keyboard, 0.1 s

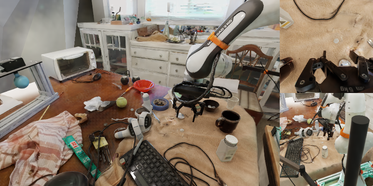R 216 462 519, -10 96 -27, -89 3 45, 73. Camera 506, -1 52 86, 100 1 0

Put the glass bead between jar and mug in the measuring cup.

> a3 s2 e1 x1
